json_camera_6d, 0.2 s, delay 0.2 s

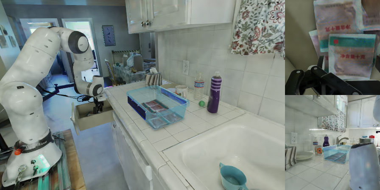R -375 164 1198, -12 89 43, 15 -41 90, 88. Camera 438, -7 -92 -38
{"arm": {"position": [-0.375, 0.164, 1.198], "rotation": [-0.981, -0.174, 0.088, 0.153, -0.411, 0.899], "gripper": 0.088}}

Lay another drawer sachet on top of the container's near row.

{"arm": {"position": [-0.372, 0.172, 1.206], "rotation": [-0.982, -0.164, 0.097, 0.157, -0.405, 0.901], "gripper": 0.088}}
